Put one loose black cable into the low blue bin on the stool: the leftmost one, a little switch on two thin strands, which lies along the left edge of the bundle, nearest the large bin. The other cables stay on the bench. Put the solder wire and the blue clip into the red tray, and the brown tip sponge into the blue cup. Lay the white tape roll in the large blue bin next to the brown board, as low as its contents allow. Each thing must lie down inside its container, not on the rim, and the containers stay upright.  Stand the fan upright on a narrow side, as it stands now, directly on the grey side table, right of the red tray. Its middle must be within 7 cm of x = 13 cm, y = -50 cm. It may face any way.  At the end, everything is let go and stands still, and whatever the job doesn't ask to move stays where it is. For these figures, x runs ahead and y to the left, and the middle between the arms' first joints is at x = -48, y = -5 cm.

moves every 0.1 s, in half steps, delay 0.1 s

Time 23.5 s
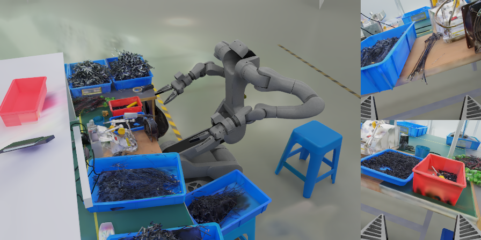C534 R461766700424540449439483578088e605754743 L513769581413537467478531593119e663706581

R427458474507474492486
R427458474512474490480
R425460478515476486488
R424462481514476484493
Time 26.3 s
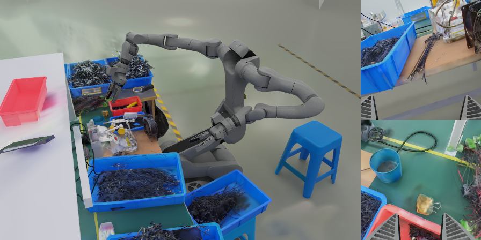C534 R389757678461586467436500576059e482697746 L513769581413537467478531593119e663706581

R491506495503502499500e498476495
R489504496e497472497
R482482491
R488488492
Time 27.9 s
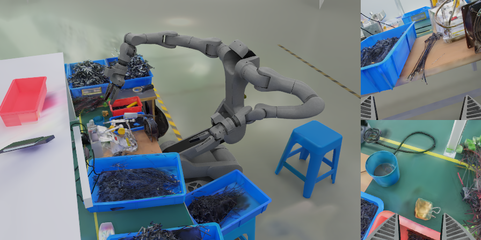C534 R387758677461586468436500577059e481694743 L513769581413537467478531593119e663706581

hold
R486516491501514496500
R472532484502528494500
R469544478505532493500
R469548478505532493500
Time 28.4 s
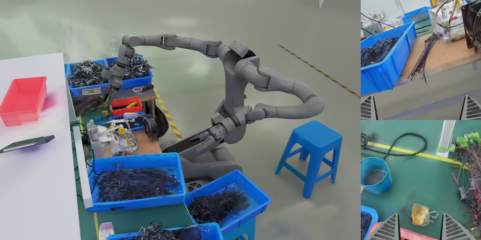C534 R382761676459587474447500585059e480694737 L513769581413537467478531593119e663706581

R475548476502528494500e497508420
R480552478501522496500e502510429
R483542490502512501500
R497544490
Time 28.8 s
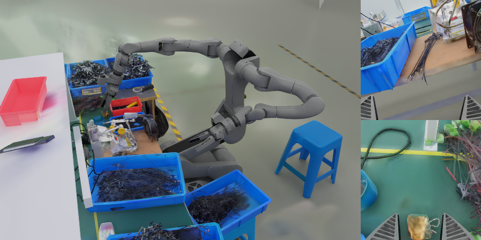C534 R377770673458589483462500593059e480697723 L513769581413537467478531593119e663706581

R501542503
R501534504
R500520506501502498495
R501510503501500498495
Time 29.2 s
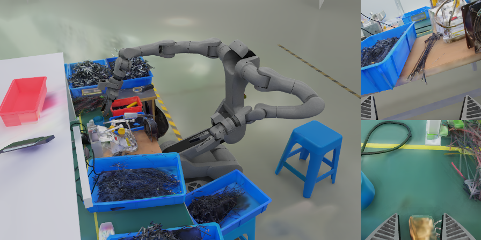C534 R377776672458589483463500593058e480700722 L513769581413537467478531593119e663706581

R501506503502500501494
R501502503502500501494
R502504501500500500494
R501504503501500498494
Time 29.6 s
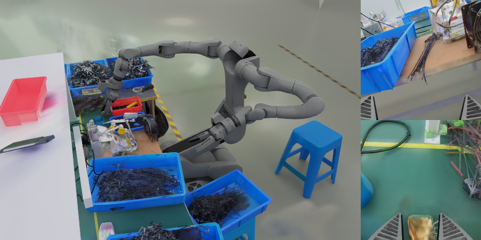C534 R377777672458589483463500593048e480700722 L513769581413537467478531593119e663706581

R501504503500500500494
R499500502500500500494
R500500500500500500494
R499502502502500501494
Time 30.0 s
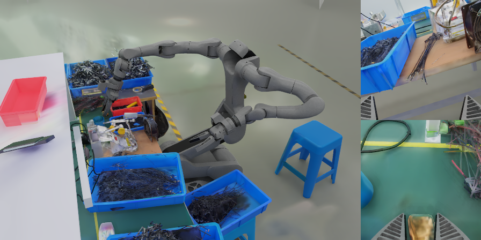C534 R377777672458589483464500593038e480701722 L513769581413537467478531593119e663706581

R500500500500500500494
R501500498500500500494
R500500500500500500494
R500500500500500500494
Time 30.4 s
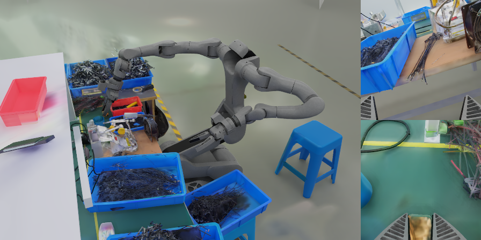C534 R377777672458589484463500593030e480701722 L513769581413537467478531593119e663706581

R501500498500500500494
R501500498500500500494
R500500500500500500494
R500500500500500500494
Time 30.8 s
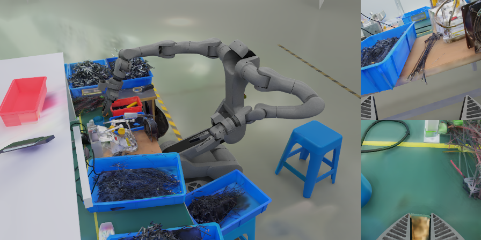C534 R377777672458589484464500593024e480701722 L513769581413537467478531593119e663706581

R500500500500500500495
R500500500500500500494
R500500500500500500507
hold
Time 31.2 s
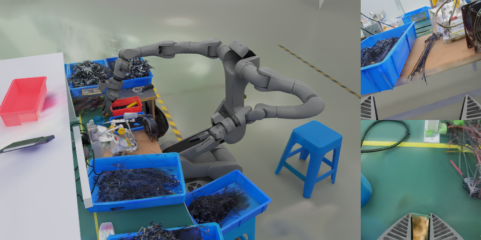C534 R377777672458589484464500593022e480700722 L513769581413537467478531593119e663706581

R500480500
R500460500
R498440499
R499432497
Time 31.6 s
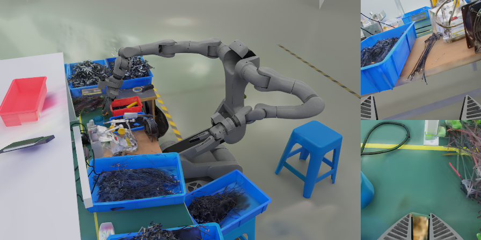C534 R377772673458589484464499593022e480698721 L513769581413537467478531593119e663706581

R499454497
R499480497
R498496499
R498496499
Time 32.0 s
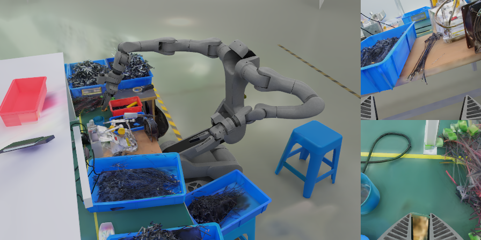C534 R377767672458589484463500593022e480695719 L513769581413537467478531593119e663706581

R497496501
R499498504
hold
hold
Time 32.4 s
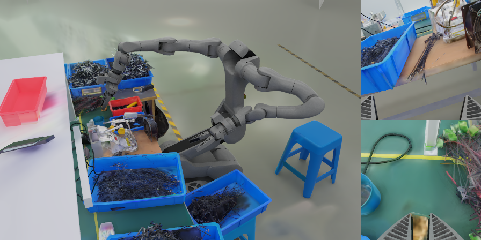C534 R377766672458589484463500593021e480694720 L513769581413537467478531593119e663706581

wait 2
R497476478498490506500
R497454454495480513500
R492460440493478519500
R486480438493478521500
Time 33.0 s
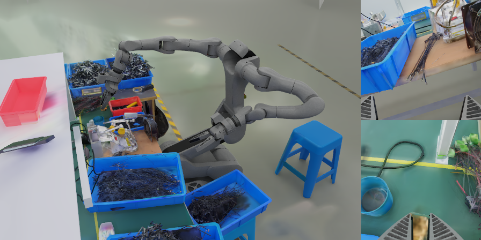C534 R377760664453585477454499589021e480695724 L513769581413537467478531593119e663706581

R491494435491482518500
R494494432490486516500
R496494435490492511500
R496496439490494509500
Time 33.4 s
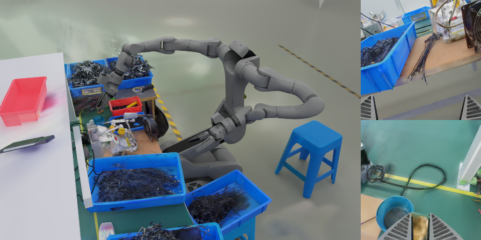C534 R375758651447578467445499584021e480698729 L513769581413537467478531593119e663706581

R499500455494496506500
R499512466496498505500
R499518472
R501522475497500503500
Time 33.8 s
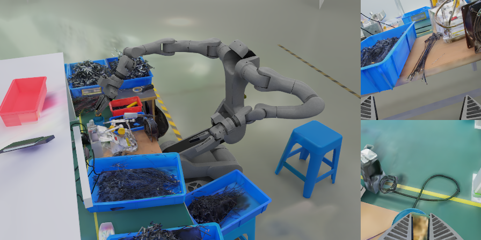C534 R375758645445575463444499583021e480700729 L513769581413537467478531593119e663706581

R499518480
R498514487497500503500
R499514491
R499514497
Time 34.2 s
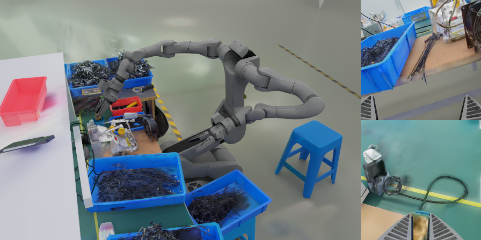C534 R375761641444573462444500583021e480703728 L513769581413537467478531593119e663706581

R498514499
R498514499
R501514498
R501514498
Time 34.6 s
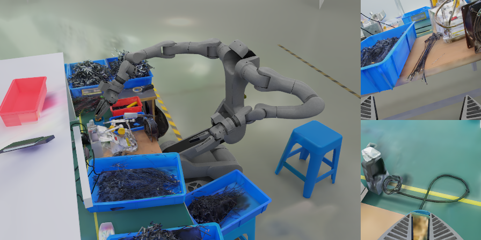C534 R375763641444573462444500583021e480704729 L513769581413537467478531593119e663706581

R501512498
R500508500500500500518
R500506500500500500518
R500506500500500500511
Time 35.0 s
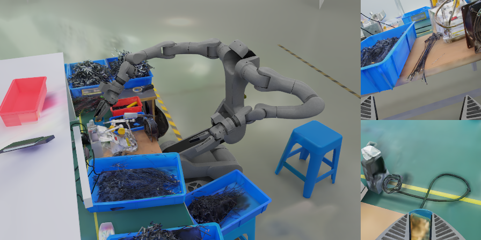C534 R375764641444573461444500583037e481704729 L513769581413537467478531593119e663706581

R500506500
R500506500
hold
hold
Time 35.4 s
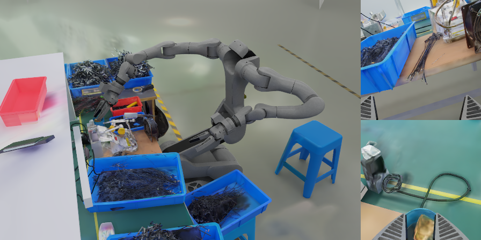C534 R375765641444573461444500583038e481705729 L513769581413537467478531593119e663706580

hold
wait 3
R506472508502498501500 L481500500499502497472
R512444519 L461500497498502495472
R513422524502496501500 L447492494494504494489
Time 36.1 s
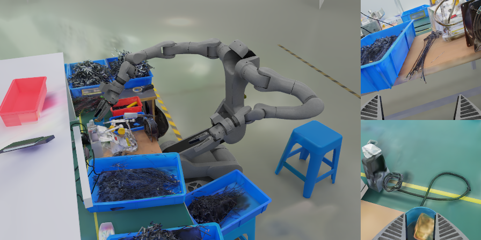C534 R376761642444574462443499582038e480703730 L511771581414539468479531593087e660709579

R507444515 L463486497494504498500
R508450524502496501500 L463486497497504497472
R513446536503494499500 L458496498500504494471
R513432547504494501500 L447486494498504495487
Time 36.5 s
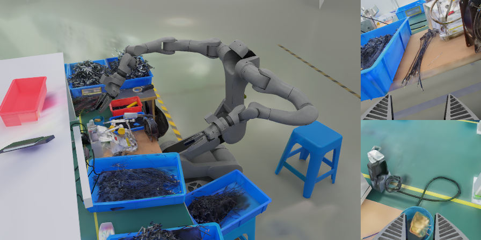C534 R378753647445574462441498580038e480699734 L505771581415543469483532593066e654715574

R506450532 L462486493
R505454534502494501500 L462486493497504497472
R508448543504492501500 L457496495501506492471
R504438559506492502500 L446488489500506494487e432508459
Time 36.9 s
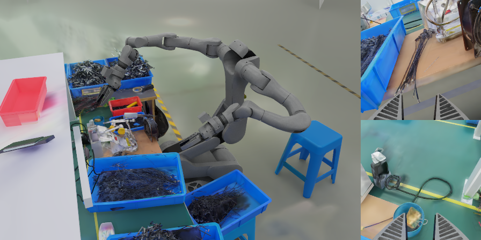C534 R380744654447575461437496578038e480693739 L497770581416547472487532594036e645721569

R503458539504494501500 L462484488e453498471
R503458539504494501500 L464488489499504496484
R506454549506492502500 L459498496505506491483
R504442559506492502500 L446488489503506492492
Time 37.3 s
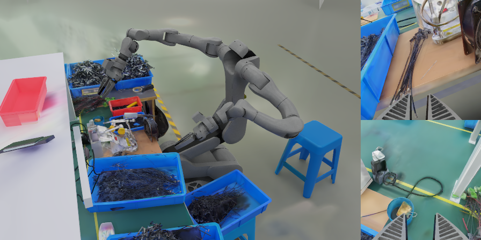C534 R381737662448576460433493574038e481688744 L490770581418551477492530595016e635722563

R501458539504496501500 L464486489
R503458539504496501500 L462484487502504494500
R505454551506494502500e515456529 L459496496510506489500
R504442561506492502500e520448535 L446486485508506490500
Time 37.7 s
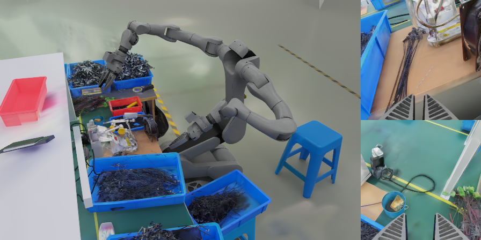C534 R383730673451578462429490570038e483682748 L482771581421559483498524597012e623718557

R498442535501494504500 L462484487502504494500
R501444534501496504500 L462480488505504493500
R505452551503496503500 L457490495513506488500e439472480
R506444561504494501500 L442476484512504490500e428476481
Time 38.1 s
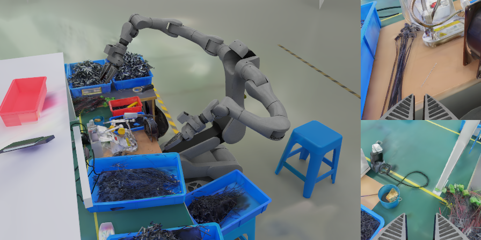C534 R383721682451578461426487566038e486676753 L475772581426567491504518598012e612711552

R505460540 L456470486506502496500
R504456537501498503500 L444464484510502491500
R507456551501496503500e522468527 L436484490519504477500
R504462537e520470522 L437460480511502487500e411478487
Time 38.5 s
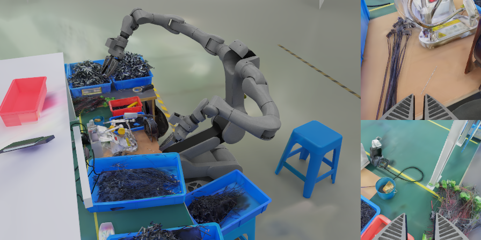C534 R385717692454580462424486563038e489671757 L469775580435576499508507599012e598708550

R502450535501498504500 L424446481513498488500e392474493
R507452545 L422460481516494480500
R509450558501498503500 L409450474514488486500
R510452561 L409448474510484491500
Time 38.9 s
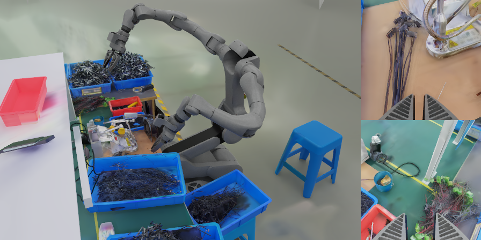C534 R387709700453580462423484561038e493667762 L456771576446584505503496600012e578703549

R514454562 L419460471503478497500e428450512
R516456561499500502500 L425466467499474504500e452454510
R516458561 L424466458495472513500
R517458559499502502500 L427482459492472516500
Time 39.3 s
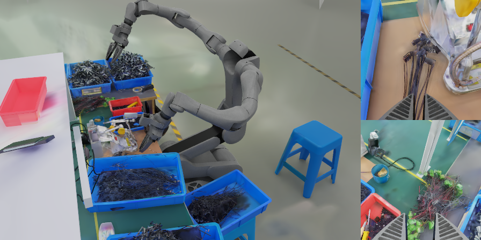C534 R390703713454580463423484561038e497665767 L442766569446584496487496599012e564698552

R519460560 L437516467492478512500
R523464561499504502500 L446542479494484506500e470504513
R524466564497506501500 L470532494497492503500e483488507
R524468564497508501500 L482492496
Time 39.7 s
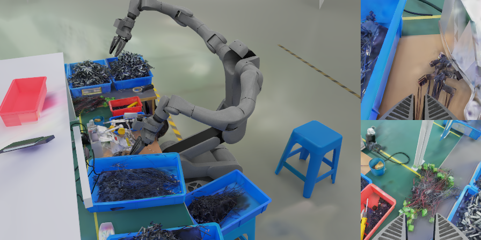C534 R394698726453581464424483563038e502664773 L433773565443581485475500597012e560699554

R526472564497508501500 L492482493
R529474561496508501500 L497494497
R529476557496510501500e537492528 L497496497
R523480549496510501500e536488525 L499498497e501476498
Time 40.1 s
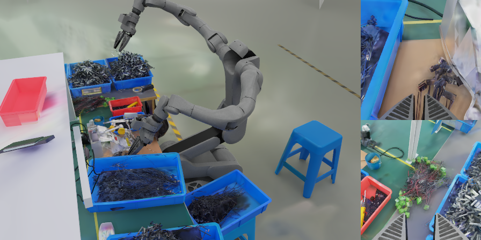C534 R399696737452581466427484567038e507664777 L432771564442580485475500597012e559698554

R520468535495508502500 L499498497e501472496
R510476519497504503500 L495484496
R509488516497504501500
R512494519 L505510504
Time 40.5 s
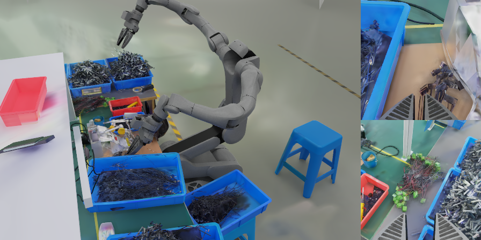C534 R402693744450580467430485570038e512663781 L431769563441579484475500597012e559695554

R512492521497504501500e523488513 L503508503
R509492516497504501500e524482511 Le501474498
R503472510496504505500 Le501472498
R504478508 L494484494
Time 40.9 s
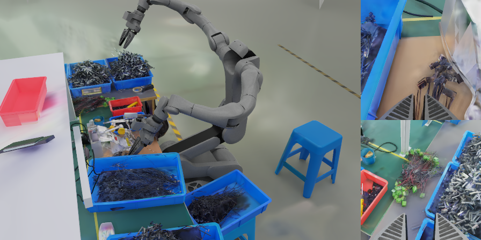C534 R404694747450580468432486572038e514662783 L432771564442580485475500597012e559693554

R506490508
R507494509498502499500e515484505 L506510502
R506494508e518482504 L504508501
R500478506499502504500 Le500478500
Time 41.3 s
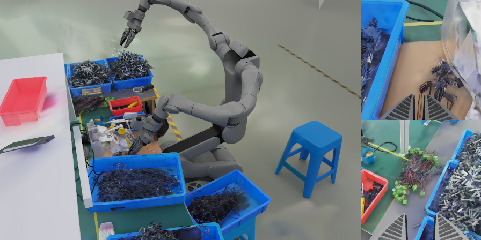C534 R406694749450580468433488573038e516661784 L432771564442580485475500597012e559691554

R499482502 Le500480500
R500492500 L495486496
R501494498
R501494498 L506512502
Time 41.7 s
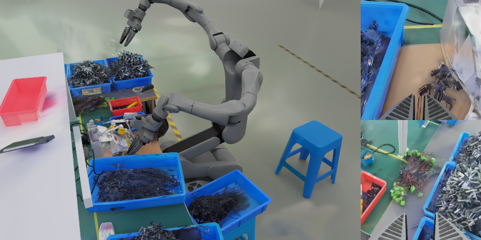C534 R405693750449580468433487573038e517660784 L431769564441579485475500597012e559689553

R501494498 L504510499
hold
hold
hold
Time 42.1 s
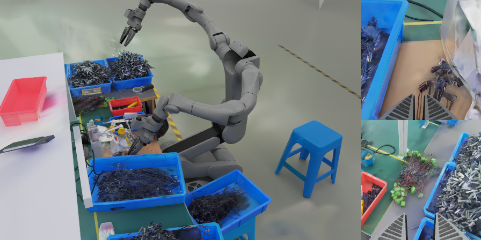C534 R406692749449580467433487573038e517660784 L432770564442580485475500597012e559689554

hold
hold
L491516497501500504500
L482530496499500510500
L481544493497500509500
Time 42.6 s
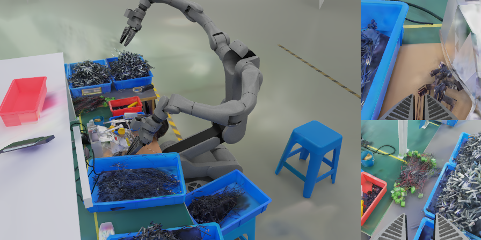C534 R406692749449580467433487573038e517660784 L429772563439577484475499597012e560691553

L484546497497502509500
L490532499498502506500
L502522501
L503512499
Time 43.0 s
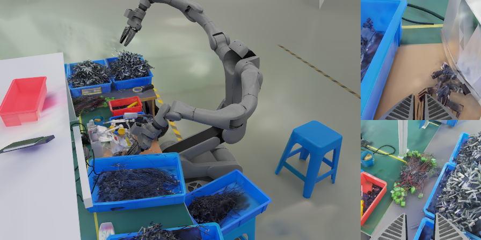C534 R406692749449580467433487573038e517660784 L427777563435575484476499597012e561694553

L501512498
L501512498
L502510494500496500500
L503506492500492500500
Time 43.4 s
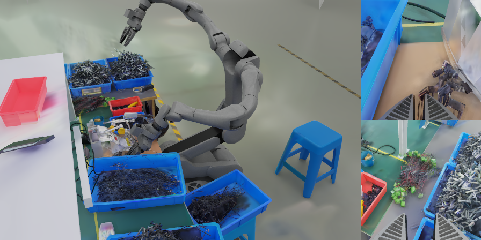C534 R406692749449580467433487573038e517660784 L427778562435574484475499597012e561695553

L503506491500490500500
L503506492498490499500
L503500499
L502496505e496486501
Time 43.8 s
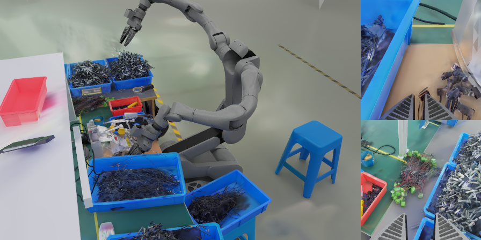C534 R406692749449580467433487573038e517660784 L427778559436574479468500595012e560695553

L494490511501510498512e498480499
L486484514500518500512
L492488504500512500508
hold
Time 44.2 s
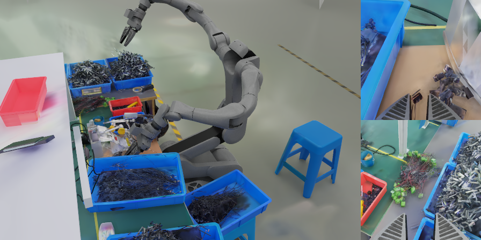C534 R406692749449580467433487573038e517660784 L426777562435574484474499597023e560693553

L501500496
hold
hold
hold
